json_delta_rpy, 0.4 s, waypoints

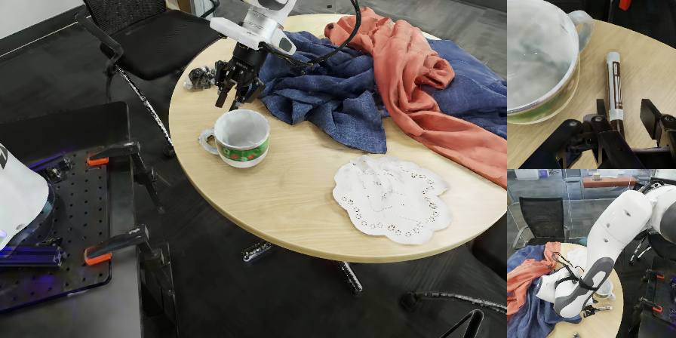R 431 205 56, -57 -34 -75, -51 86 0, 40. Camera 322 -432 606, 16 61 -78, 96 -29 -2

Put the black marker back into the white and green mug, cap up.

{"arm": {"position": {"x": -9.8, "y": -5.2, "z": -38.0}, "rotation": {"roll": -1.9, "pitch": 3.3, "yaw": 0.1}}}
